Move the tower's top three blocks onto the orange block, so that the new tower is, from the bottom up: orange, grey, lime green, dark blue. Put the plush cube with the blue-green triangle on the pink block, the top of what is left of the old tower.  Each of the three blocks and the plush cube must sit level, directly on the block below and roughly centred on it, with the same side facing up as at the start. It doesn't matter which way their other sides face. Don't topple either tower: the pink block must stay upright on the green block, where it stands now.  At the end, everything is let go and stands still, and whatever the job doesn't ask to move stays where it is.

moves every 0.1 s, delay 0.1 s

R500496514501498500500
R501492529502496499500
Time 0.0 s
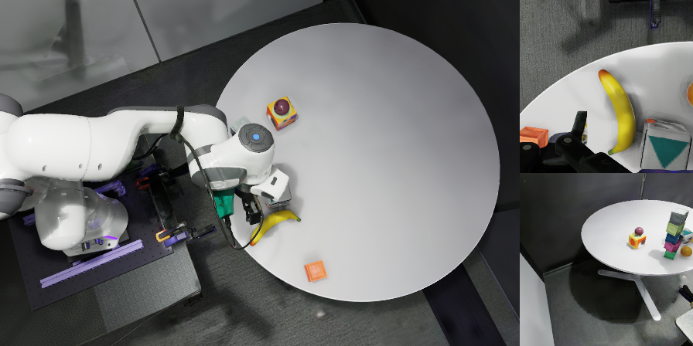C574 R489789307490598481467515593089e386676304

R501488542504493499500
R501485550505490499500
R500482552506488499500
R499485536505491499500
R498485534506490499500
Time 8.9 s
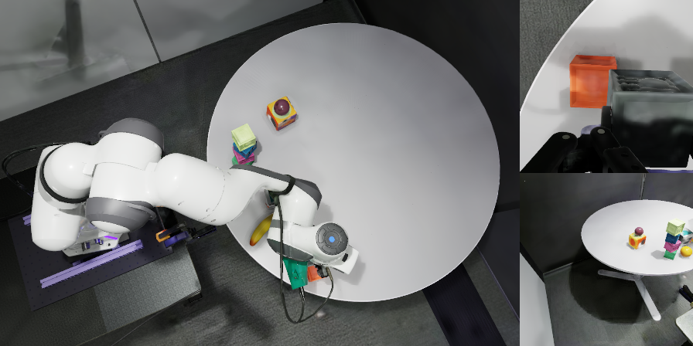C574 R540825276501600499472501596054e438700302

R515513479
R512512483
R510511488
R508511490
R506511491
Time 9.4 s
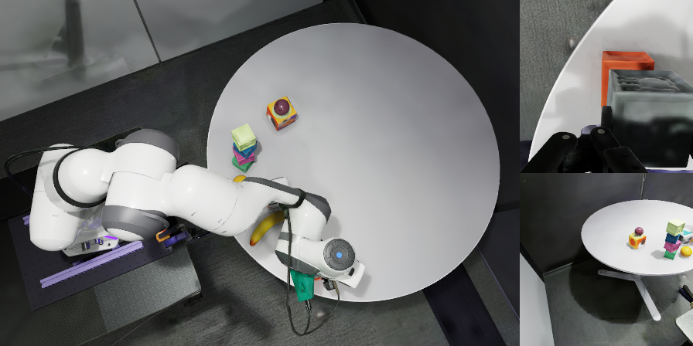C574 R544830269502600499473501596054e443706300

R505510492
R504509492
R504508493
R504508493
R504507494
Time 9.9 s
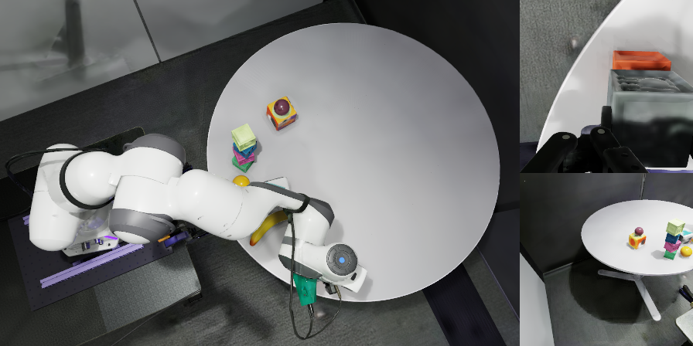C574 R546833267501600499473502596054e446709299

R503505496
R502503498
hold
hold
hold
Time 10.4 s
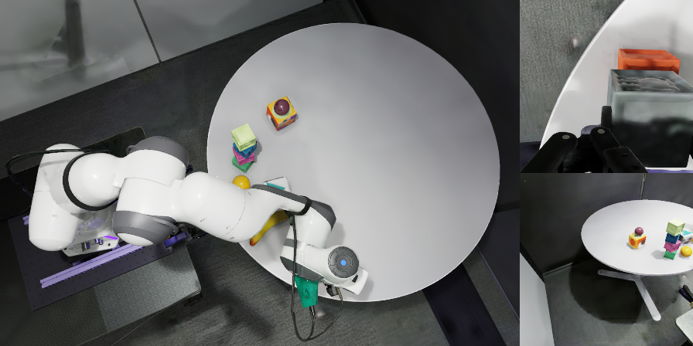C574 R547834266501600499473501596054e447711298

R498500499
hold
hold
hold
hold
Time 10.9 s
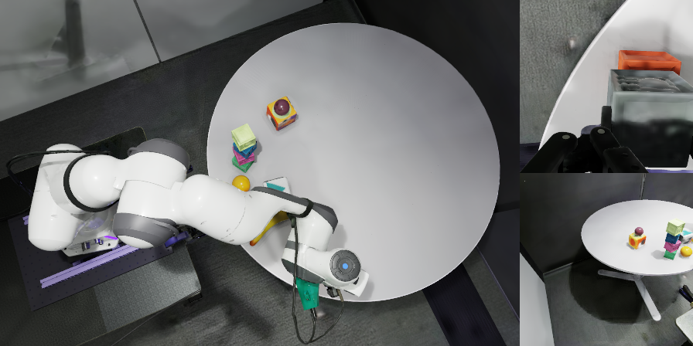C574 R547834266500600500472500596054e447711297

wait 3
R497504505
R494509509
R494512509
R494514507
R496510503
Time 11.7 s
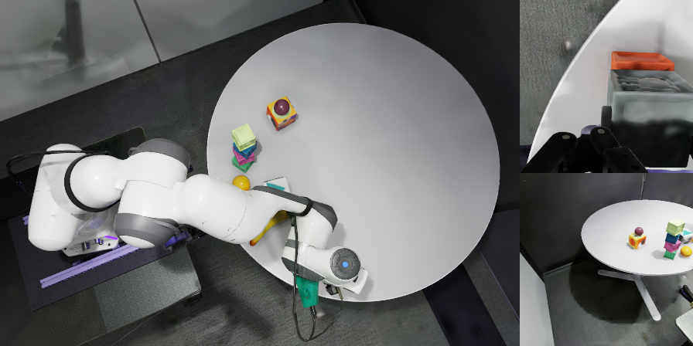C574 R546837268499600501471498596054e447712298

R497506501
R499502500
R500501500498501498490
R500503500498501498490
R500505500498501498490
R499505500498501498534
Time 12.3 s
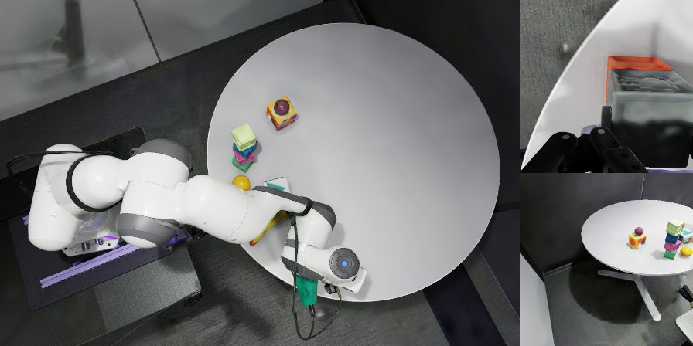C574 R545838268498600501471498596054e448713298

R499504500498501498534
R499488500498501498534
R499473500498501498526
R495461505498501498517
R490453511499501499508
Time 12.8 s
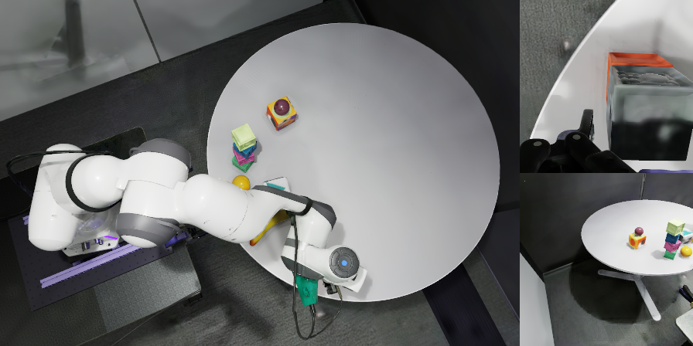C574 R547835269500600501471499596089e446710299

R475451528499500501500
R462451542499499502500
R456458547498499502500
R453465545497499502500
R453471540497499502500
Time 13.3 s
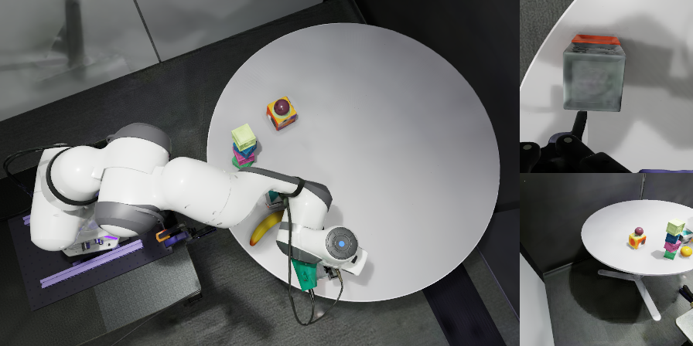C574 R542820283501600503469498595088e438700302

R461479525497499502500
R463481523497499501500
R464482524496499501500
R463481529496499500500
R469483525497499500500
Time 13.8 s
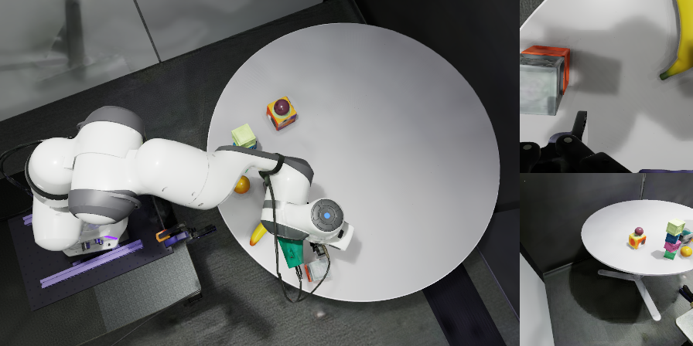C574 R533814295499600503466497594088e429692306

R469482527497499499500
R468482528497499499500
R466482532497498499500
R471485525497499499500
R470485527497499499500
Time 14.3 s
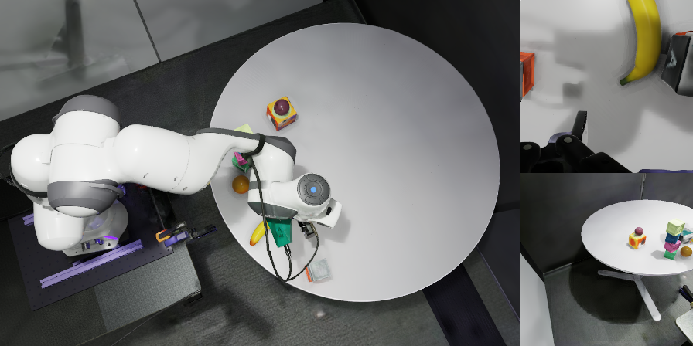C574 R525809307499600503463497593088e421687309

R470485527497498499500
R467484531497498499500
R472486525497499498500
R470485526497499498500
R469485527497498498500
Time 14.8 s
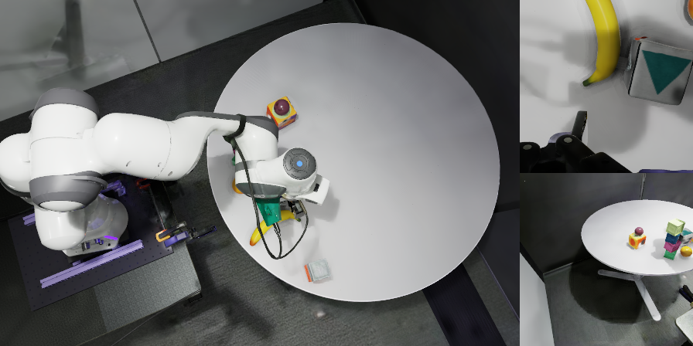C574 R517805320499600503460497592088e413683310

R468485531497498498500
R472487524497499498500
R472487525497499498500
R471488526497499499500
R468487530497498499500
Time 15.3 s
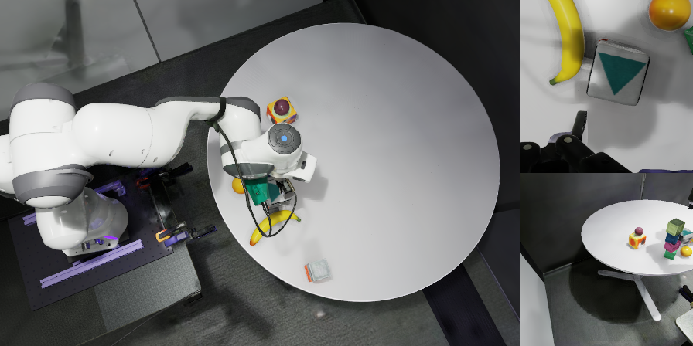C574 R509802332499600503457497590088e406680311

R472489523497499499500
R471489523497499499500
R470488524496499499500
R467488528496499499500
R472489522496499499500
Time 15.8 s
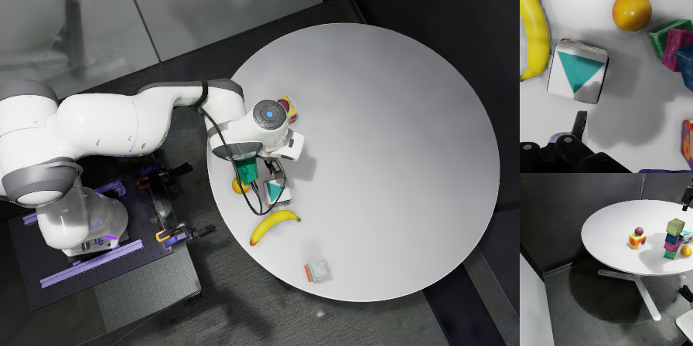C574 R502799345499600503454497589088e401679312

R471491523497500499500
R472492521497500499500
R473493520497500499500
R474493518497500499500
R478494512497501499500
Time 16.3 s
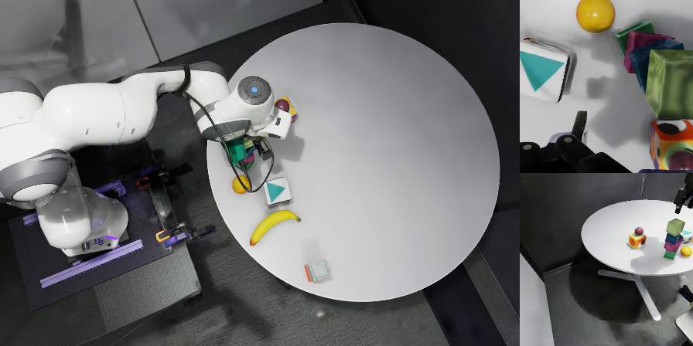C574 R494798357499600503452497588088e397678312

R481497507497501499500
R484499504497501499500
R486501502497501499500
R487501501497502499500
R488501501497502499500
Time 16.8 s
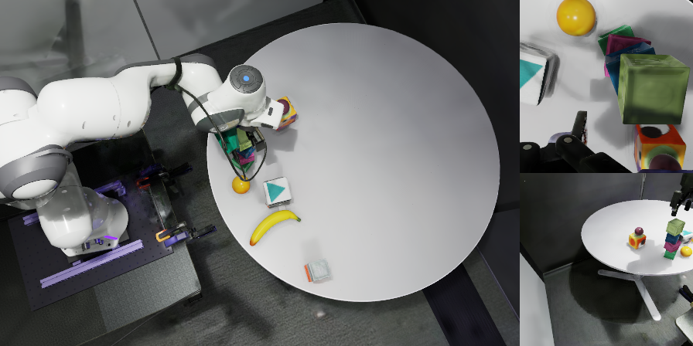C574 R490798361499600502452497588088e396678313

R489502502497501498500
R490502502497501498500
R492502501498501498500
R494501499498501498500
R496500497498501498500
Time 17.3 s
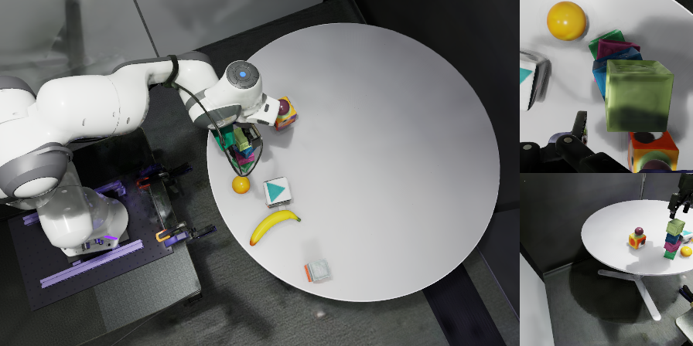C574 R488799364498600502452497588088e395678313

R497500496498501497500
R497499496498501497500
R497499496498501497500
R498499497498501497500
R498498497
R499498498
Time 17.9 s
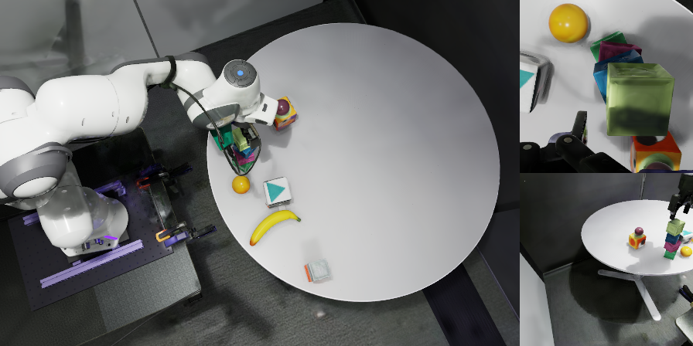C574 R487800363499600500453500588088e395678313

R499498498
hold
hold
hold
hold
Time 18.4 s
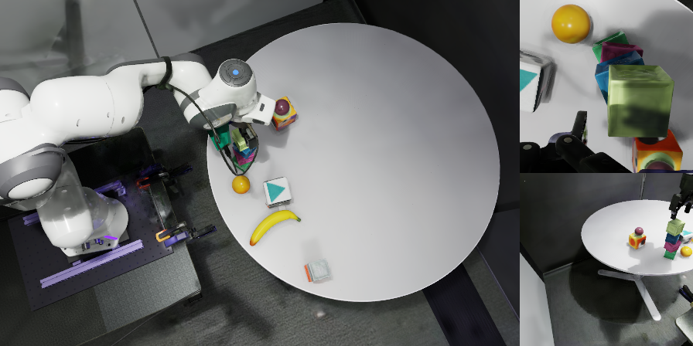C574 R487799362501600500453500588088e394678313

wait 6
R502509500
R502516501
R501526501
R501533501
R501532501
R502529501
R502521501500499501460
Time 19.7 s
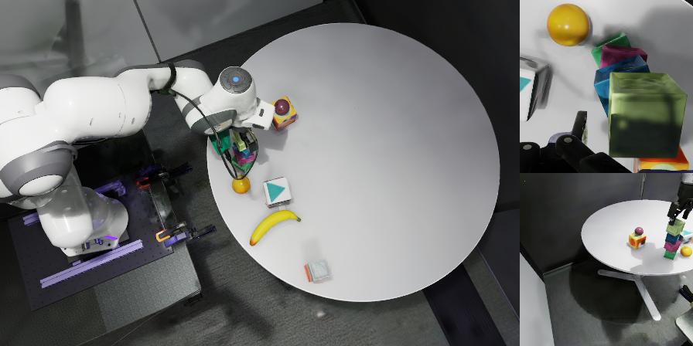C574 R487808362501600500453500588088e398678315

R502514501500499501460
R502508501500499500460
R502504501500499500460
R502502500500499500460
R502502500500499500460
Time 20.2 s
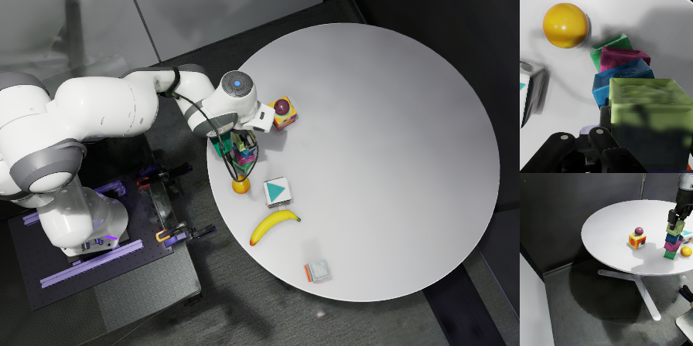C574 R487811363500600500453500588055e400679316

R503491498500499500460
R504480495500499500460
R512478482500500500460
R517477470
R518480463
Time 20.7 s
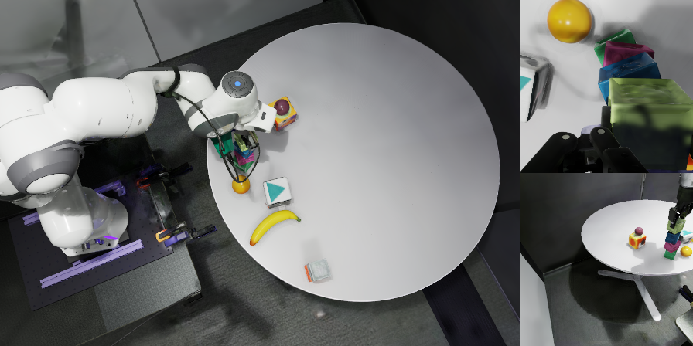C574 R490808360502600501454501589054e400679315

R519485458499500503490
R520489457499501503490
R521491457499501503490
R515493469499500503490
R516495469499500503490
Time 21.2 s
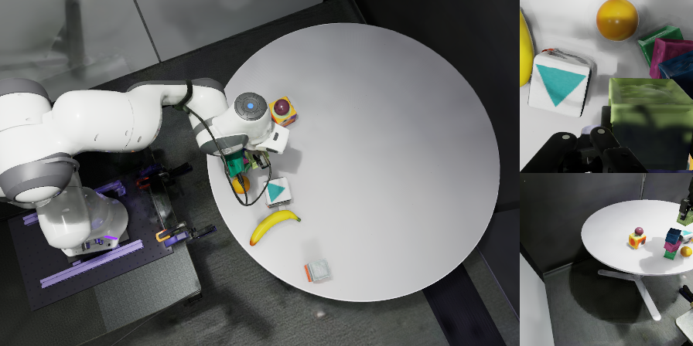C574 R498805344503600500457501590054e400679312

R518498468500500503490
R522499463500500504490
R519500469500500504490
R520501469500501504490
R521502469500501504490
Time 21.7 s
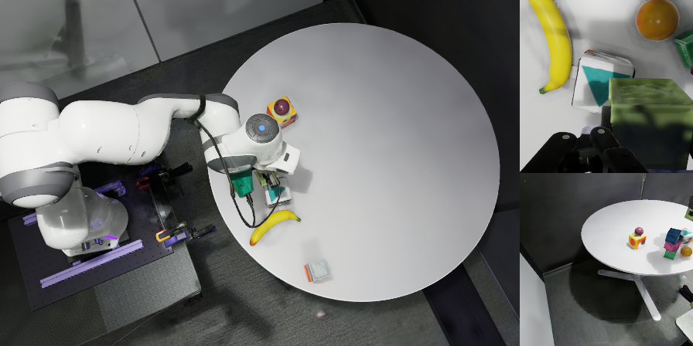C574 R505805332503600500459502591054e403679310

R524503465500501504490
R519502472500501504490
R520503470501501504490
R521503469501501504490
R524503465502501504490
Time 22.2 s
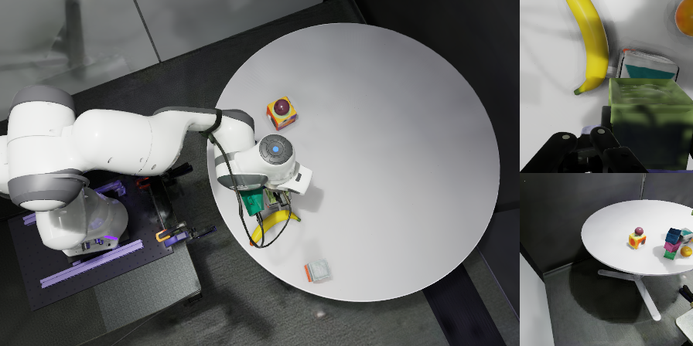C574 R512806319503600498463503593054e408681309

R520503473502501504490
R521504473502501504490
R522505473503502504490
R525506469503502504490
R520505476503502503490
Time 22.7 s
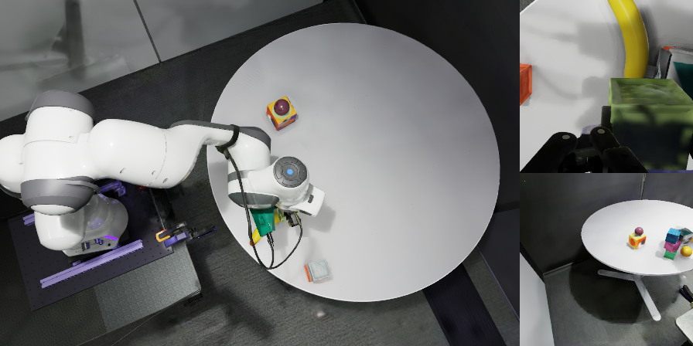C574 R519808306503600497466504594054e414683308

R522506474503502503490
R522506473504501503490
R525507469504502503490
R521506475504501504490
R522507474503501504490
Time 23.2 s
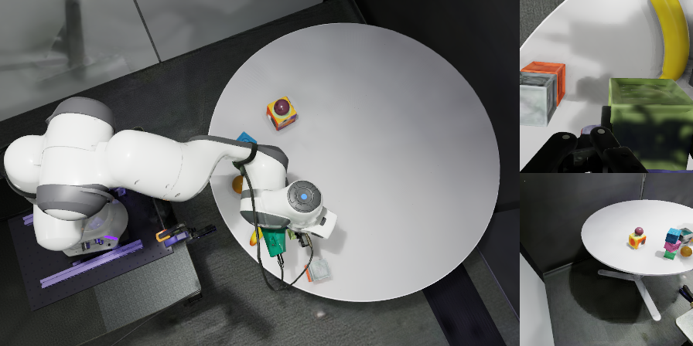C574 R527810293503600497469504595054e421687306

R524508473504501503490
R527509469504501503490
R522508476504501503490
R523510474504500503490
R523511476504500503490
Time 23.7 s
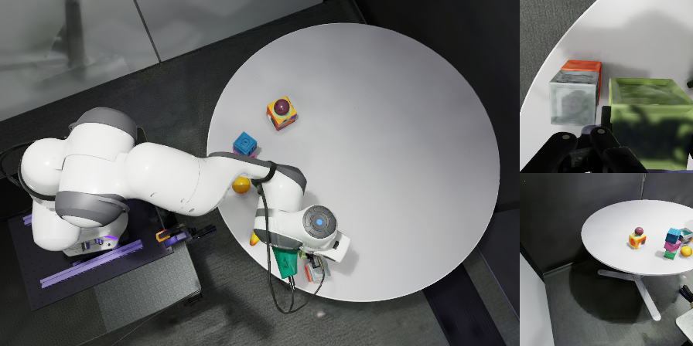C574 R534812280503600496472504596054e428692303

R523512477504500503490
R521511479504500503490
R517509486504499503490
R514510491505499502490
R512510495505499502490
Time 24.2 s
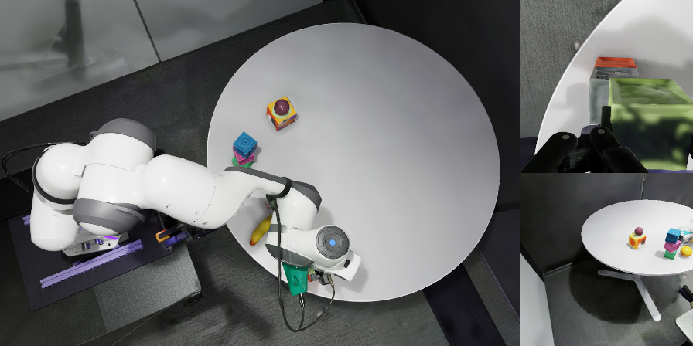C574 R539815271502600496473505596054e434697301

R510510497505499502490
R509510498504499502490
R508509499505499502490
R508509499505499502490
R508508499505499502490
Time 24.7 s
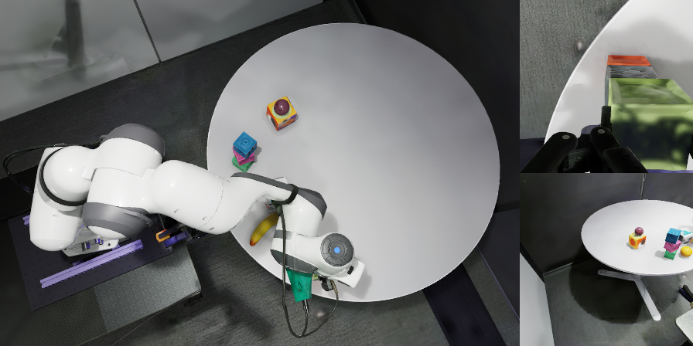C574 R541818268502600496474504596054e437700300

R508508499505498502490
R507506501505498502490
R505505504505499502490
R504503506505499502490
R503502507505499502490
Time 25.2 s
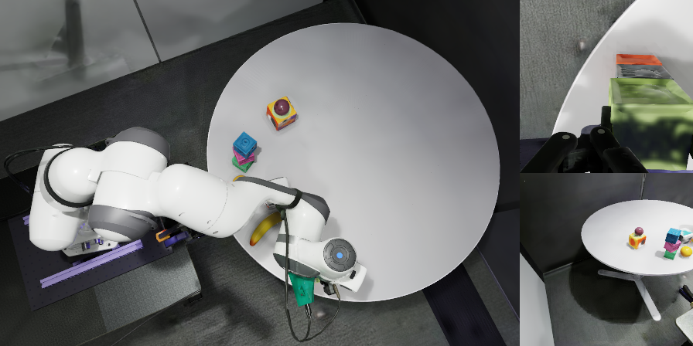C574 R543820266502600496473505596054e439701299

R503502507505499502490
R502502507505499502490
R503502505504499502490
R502502503
R502501502
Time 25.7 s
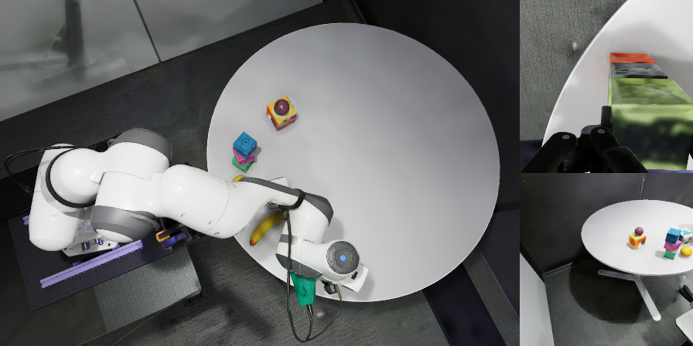C574 R543820268500600499472501596054e440702299

hold
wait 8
R500504499
R501509498
R501512498
R501514498
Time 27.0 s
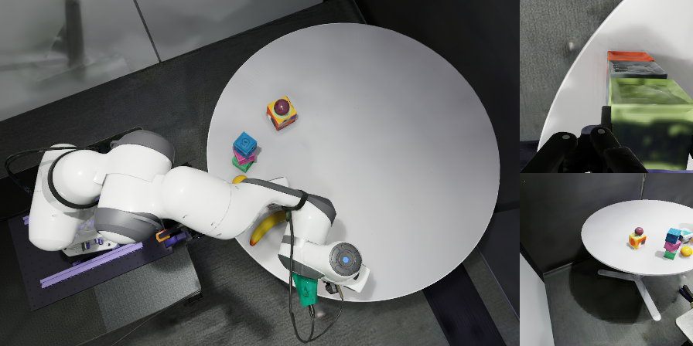C574 R543822268499600500472500596054e441703298

R503512499
R504508499
R505505499
R506503499
R506505498
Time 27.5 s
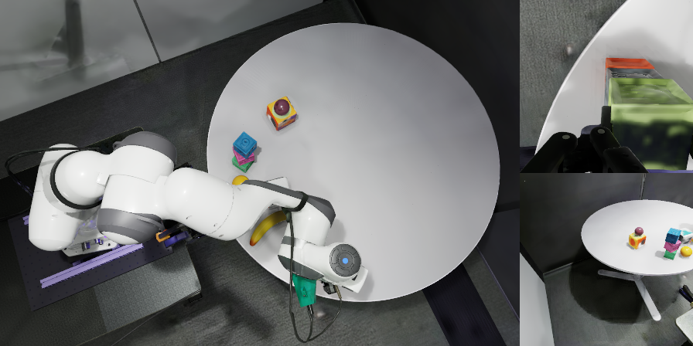C574 R542824268498600500472499596054e442704298

R506507498
R506506498499500497534
R506505498499500497534
R506489498499500498534
R505474499500500498526
R501466503500499498517
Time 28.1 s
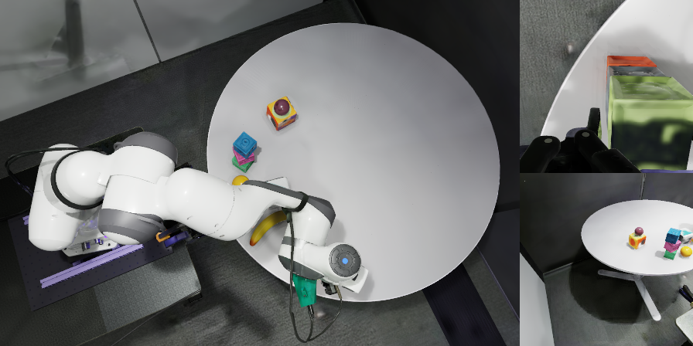C574 R544823267499600500472500596080e441704298

R494462508500499499508
R484464520500498500500
R475469531499496501500
R469475538499495502500
R463481542498494502500
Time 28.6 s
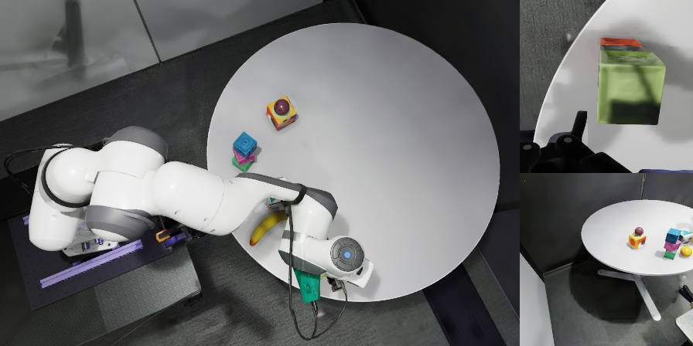C574 R544812274502600502469499595088e436699300

R460485541498494502500
R458487540497494502500
R465490528497496501500
R466491528497496500500
R467492530497495499500
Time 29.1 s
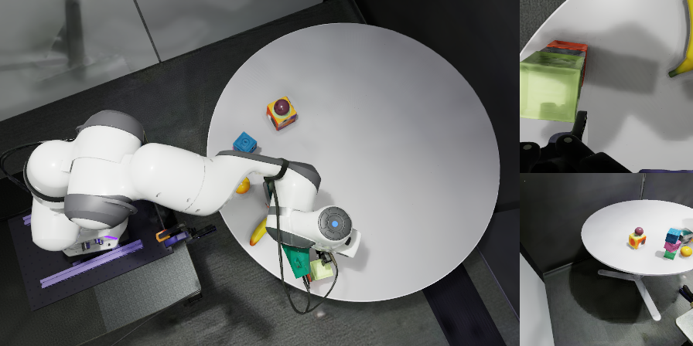C574 R535808289499600503461497592088e428692304

R466493534496493499500
R472494526496495498500
R472495528496495498500
R471495529497494498500
R468495534497493498500
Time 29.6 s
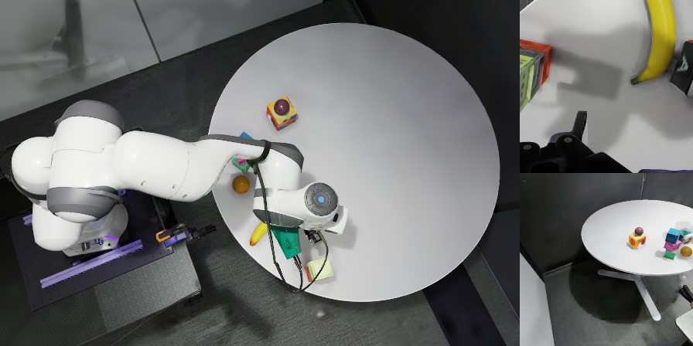C574 R527806301498600503453496588088e421687306

R474496525497495497500
R473496527496494497500
R472496528496493497500
R469497533497492497500
R475497526497495497500
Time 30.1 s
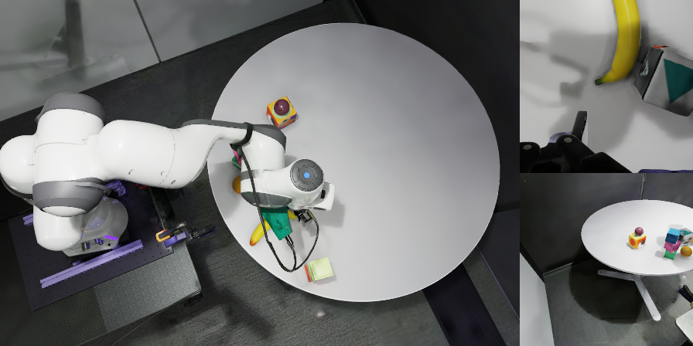C574 R519805314497600503445496583088e415684308

R474497526497495497500
R473498527497494497500
R471498532497493496500
R476498525497495496500
R475498526497495496500
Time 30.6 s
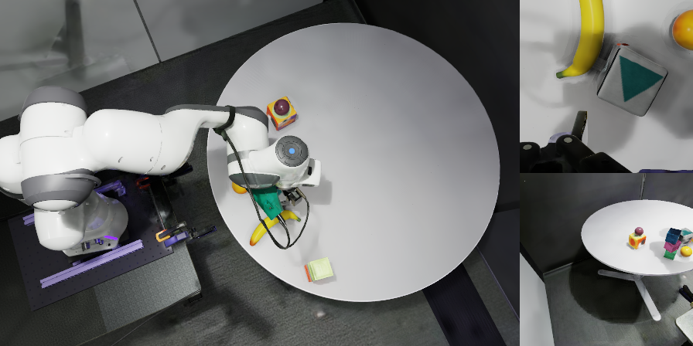C574 R511805327497600503437496578088e410682310

R474499527497494496500
R472500532497493497500
R477500524497495497500
R476500525497496496500
R476501526497496496500
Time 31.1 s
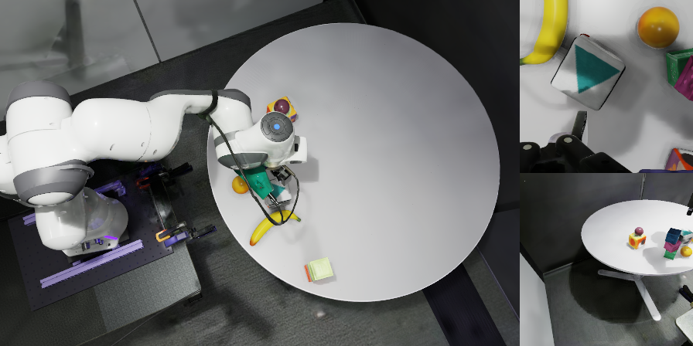C574 R504806339497600502431496572088e406680312

R473502531498495496500
R478501524498496496500
R478502525498497496500
R478503523498498496500
R479504523498498496500
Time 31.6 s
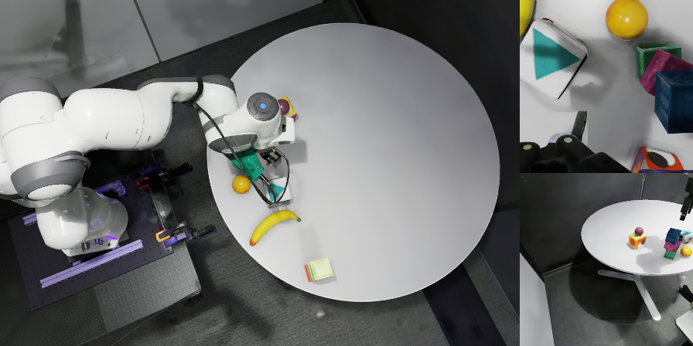C574 R496807351497600502426496567088e403680314

R480503521498498496500
R484502514498499496500
R488503509498500496500
R490505506498501496500
R491506504498501496500
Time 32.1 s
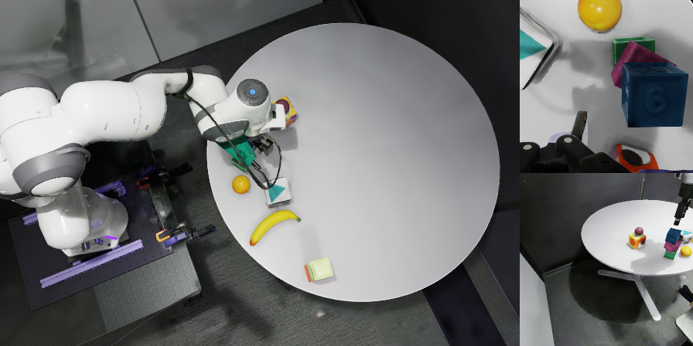C574 R491809359496600502424496565088e403680315

R492506504498501496500
R493506503498501496500
R494507503498501496500
R494507503498501496500
R495508503498501496500
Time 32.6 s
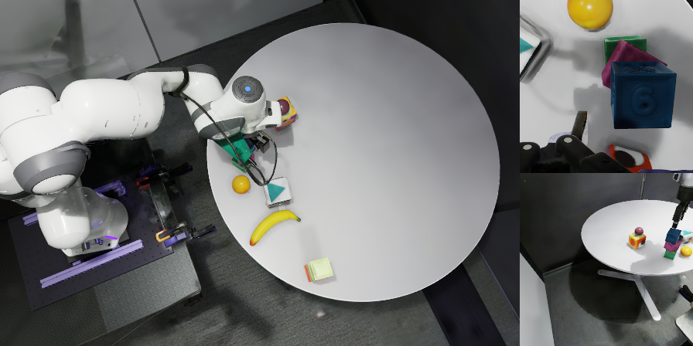C574 R489811361497600502425497566088e402680316

R496506502498501497500
R498505500498501497500
R499504499498501497500
R500504498498501497500
R500504498498501497500
R500504498498501497500
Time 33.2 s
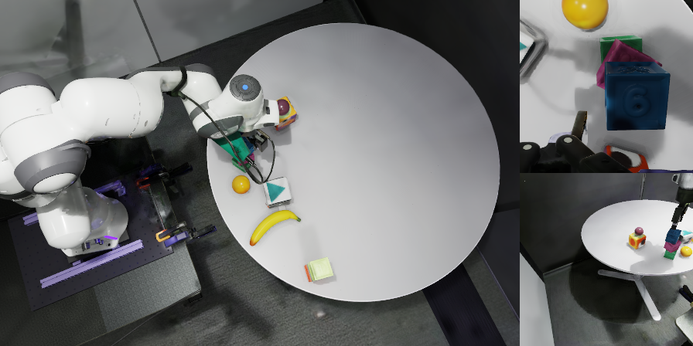C574 R488812362498600501425497566088e402680316

R499503499499501497500
R499502499
hold
R500499498
R500498498
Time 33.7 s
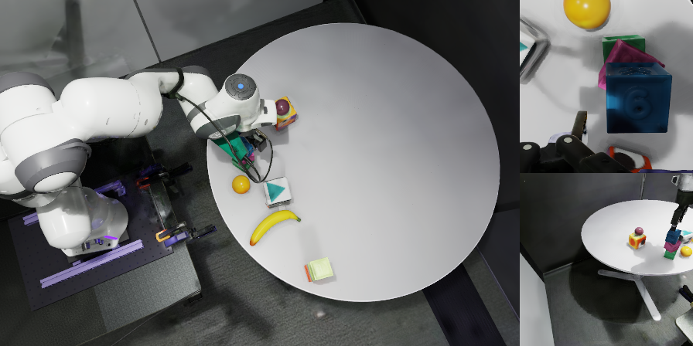C574 R488813362500600500425500566088e402680316

R500498498
R500498499
R499498500
R499498500
R499498500
R499498500
hold
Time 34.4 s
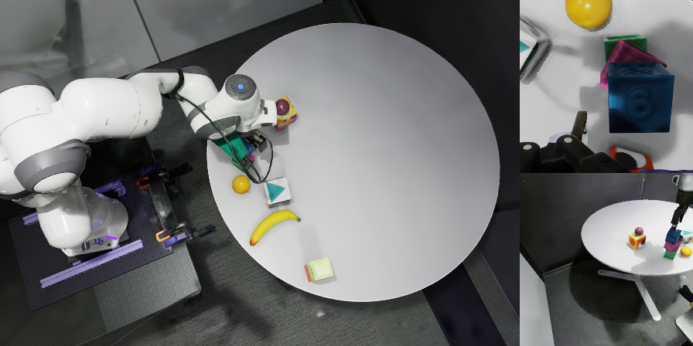C574 R488813362500600500425500567088e402680316

hold
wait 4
R500508500500498501500
R500516501
R501526501
R502535502
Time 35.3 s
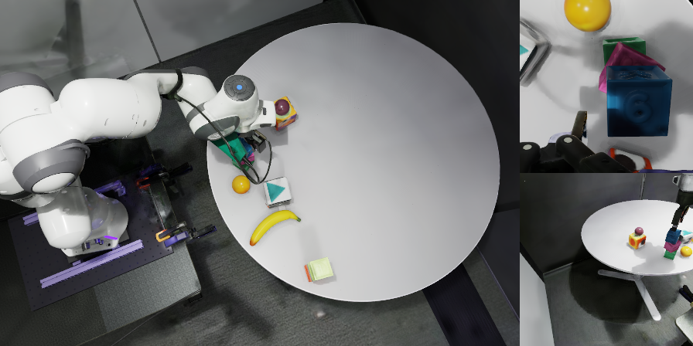C574 R487814361500600500425500566088e403680316

R504537502
R505535502
R506527502500498500460
R506520502500498500460
R506513502500498500460
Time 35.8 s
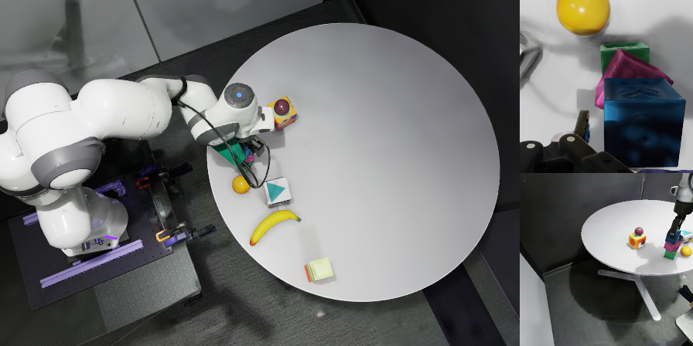C574 R487824361500600500425500566076e408682318

R506508502500499500460
R506506502500499500460
R506506502500499500460
R507495500500499500460
R508483498500499500460
